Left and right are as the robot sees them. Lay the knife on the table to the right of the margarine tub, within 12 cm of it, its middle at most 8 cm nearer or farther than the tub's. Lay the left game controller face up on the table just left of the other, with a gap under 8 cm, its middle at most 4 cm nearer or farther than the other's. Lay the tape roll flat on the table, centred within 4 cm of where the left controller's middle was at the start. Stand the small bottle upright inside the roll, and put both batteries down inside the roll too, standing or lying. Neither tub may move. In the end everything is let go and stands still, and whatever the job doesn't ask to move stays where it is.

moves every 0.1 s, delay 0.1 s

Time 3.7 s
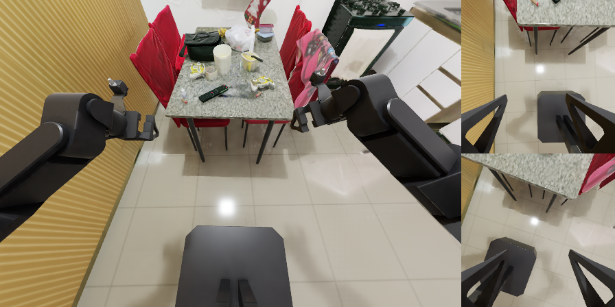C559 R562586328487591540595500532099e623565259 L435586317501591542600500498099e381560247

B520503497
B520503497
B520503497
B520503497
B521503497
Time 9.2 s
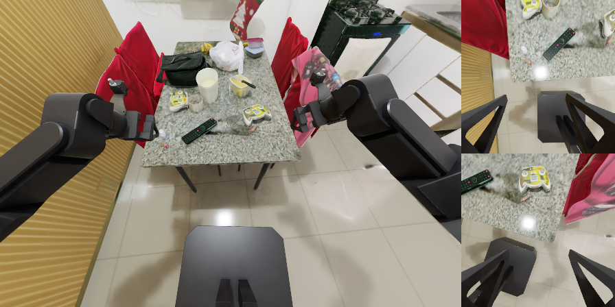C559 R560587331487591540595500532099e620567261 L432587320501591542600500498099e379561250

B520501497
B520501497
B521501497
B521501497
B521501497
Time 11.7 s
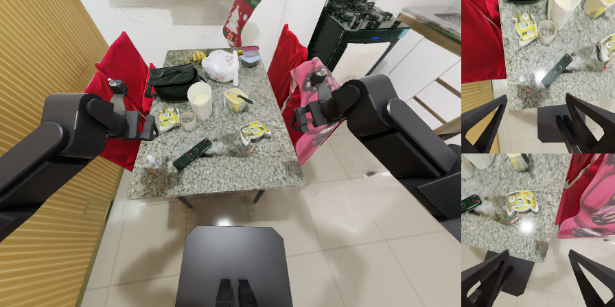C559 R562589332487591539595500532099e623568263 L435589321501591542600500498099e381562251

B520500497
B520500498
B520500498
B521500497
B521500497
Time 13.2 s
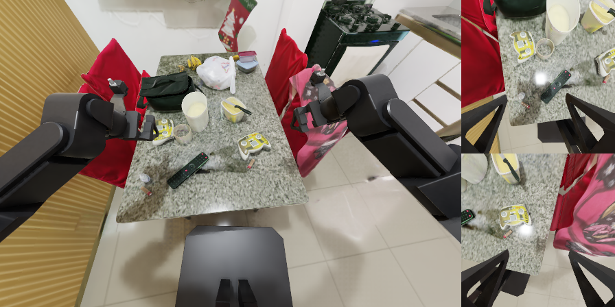C559 R561588333487591539595500532099e622568264 L434588321501591542600500498099e380562251

B521500498
B521500497
B521500497
B520500497
B520500497
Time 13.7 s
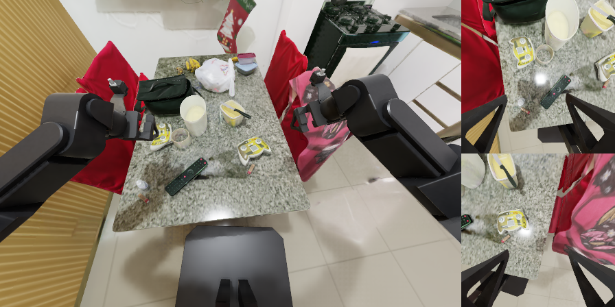C558 R559589335487591540595500531099e619569265 L432589326501591542600500497099e377563256

B520500497
B520500497
B521500497
B521500497
B521500497
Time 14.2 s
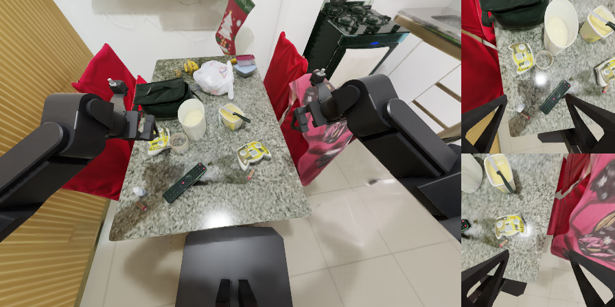C559 R560590331487591539595500532099e622569262 L433590320501591542600500498099e380563249

B521500497
B516500498
B511499499
B506499500
hold
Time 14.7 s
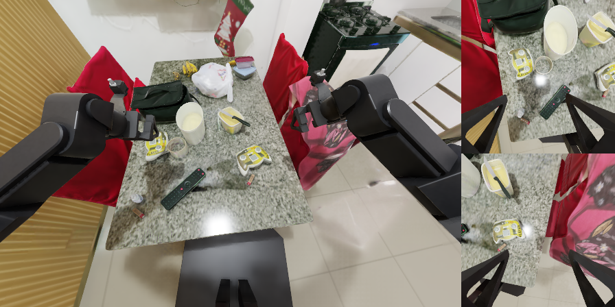C558 R558587333487591539595500533099e620567264 L431587321501591542600500498099e378561251

hold
hold
hold
L501504502499505501460
L502508503499510501460
L499512505498512501460
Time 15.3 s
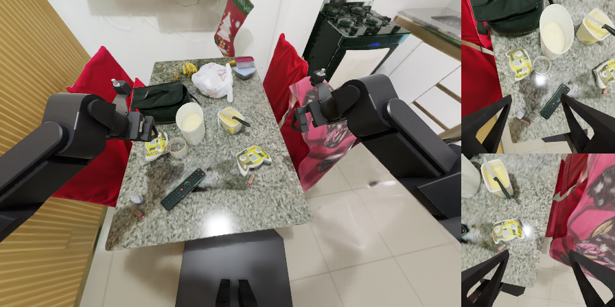C558 R558587333487591539595500533099e620567264 L433588322504591542600500491073e378560251

L495516505497513503467e487476500
L490516507498513504483e486471502
L485515506498514507500
L490516507497513504500
L493517507497514504500
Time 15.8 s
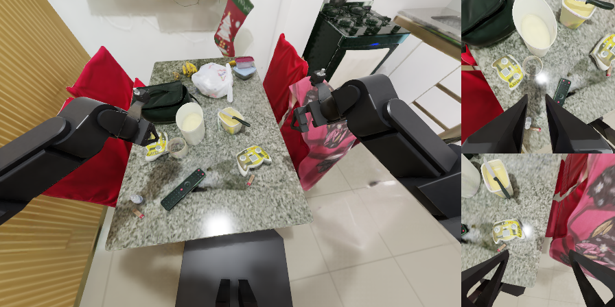C558 R558587333487591539595500533099e620567264 L437594323514592538593501464029e375555251

L490516509498514504500
L490516508497514504500e496485508
L488516508497513504500e497486509
L487516509498514505500
L488517509498513504500
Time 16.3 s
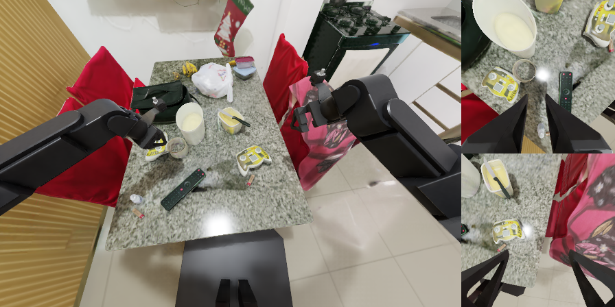C558 R558587333487591539595500533099e620567264 L440603326523593528574502433029e375552256

L492517509497514503500
L494517510498514503500
L499518511498514503500
L500518509497515502500
L499517511498515502500
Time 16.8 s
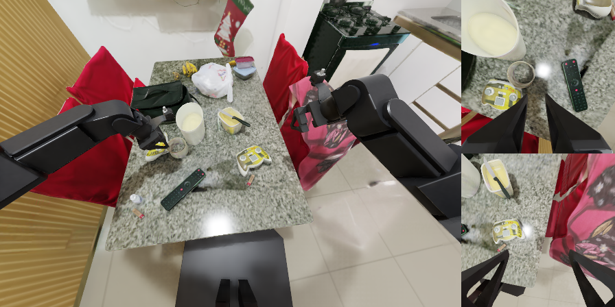C558 R558587333487591539595500533099e620567264 L439610328525595518552502415029e377551261

L496517511498514503500
L499518510498514503500
L499520510498513502500
L499520508498510501500
L496518507498507502500
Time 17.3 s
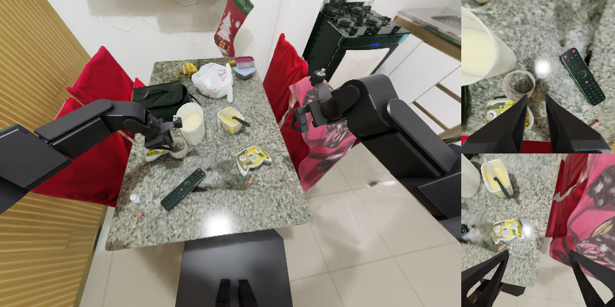C558 R558587333487591539595500533099e620567264 L442618331527596507523501403029e383553270

L496510505499503502500
L496508505
L497508502
L498509501
L499510501
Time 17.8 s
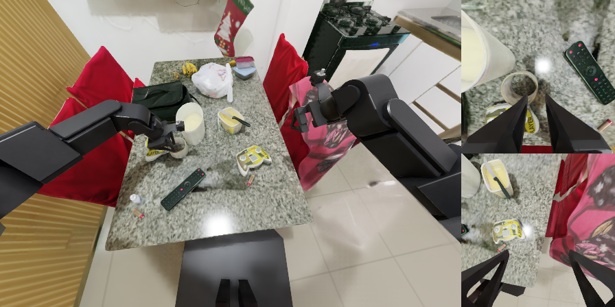C558 R558587333487591539595500533099e620567264 L441624333526597505516501401029e386554274

L498511500
L498512498
L497511497498500501500
L498508498
L498505499
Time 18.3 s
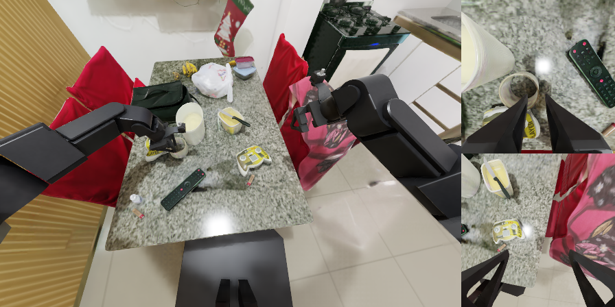C558 R558587333487591539595500533099e620567264 L442627333526597505516501401029e387555274

L498503499
L497503499
L498503499
L497502499
L498502499
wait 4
L500510499
L501519499
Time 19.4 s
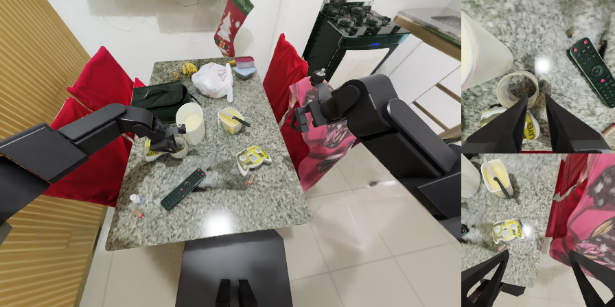C558 R558587333487591539595500533099e620567264 L441628333525597505516501401029e388556275

L504521497499500498500
L505517498
L501512500
L501509500
L502505500499500500471
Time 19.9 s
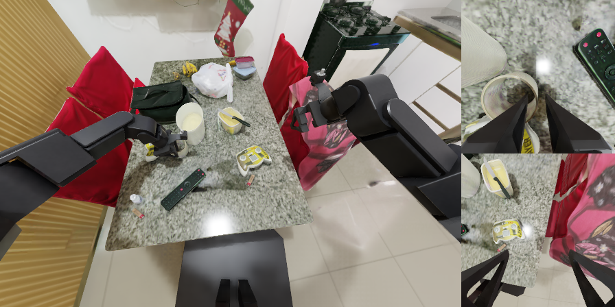C558 R558587333487591539595500533099e620567264 L441636333526596505516500401029e389559275

L503502500500500500471
L503500501500500499486
L502499501
hold
L501499502
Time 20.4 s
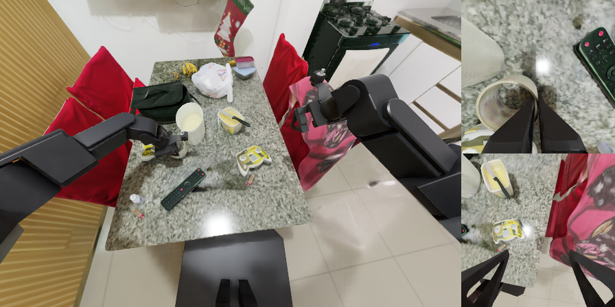C558 R558587333487591539595500533099e620567264 L441637333526596504516500401005e390560275

L503487499
L504475497
L510477486
L509485475
L509491468
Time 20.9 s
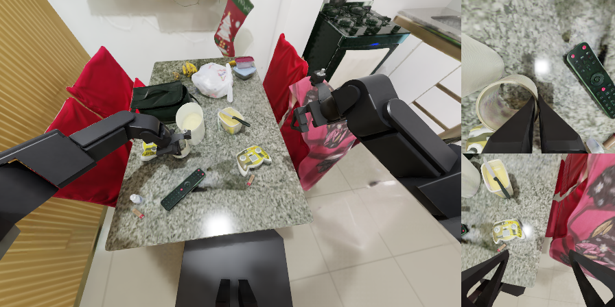C558 R558587333487591539595500533099e620567264 L446632329526596503516499401005e388559273

L502491465
L493487467
L483488468
L476489473502499501496
L473488476e479484471
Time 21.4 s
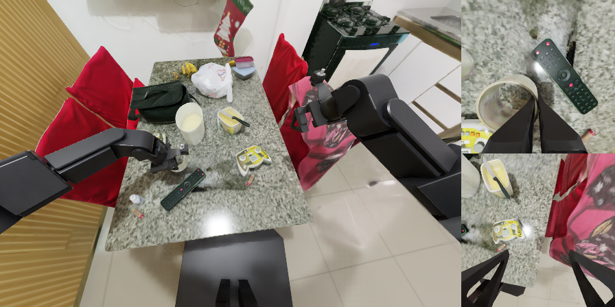C558 R558587333487591539595500533099e620567264 L445631312526596502515498401005e381557262

L468489478
L469490481
L473490485
L477491488
L480492490
